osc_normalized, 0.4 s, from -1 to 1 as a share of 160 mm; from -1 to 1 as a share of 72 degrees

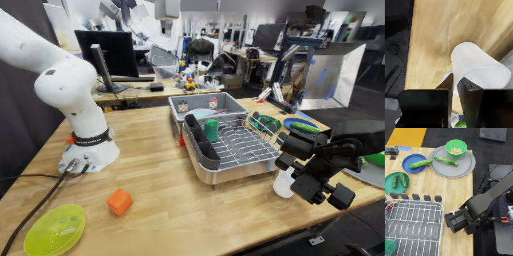R 308 142 69, 23 -23 -95, 91 40 12, 3. Camera 113 576 493, 79 -25 -56, -29 -96 2

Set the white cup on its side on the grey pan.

[0.000, 0.000, 0.074, -0.002, 0.001, 0.000, 1.00]
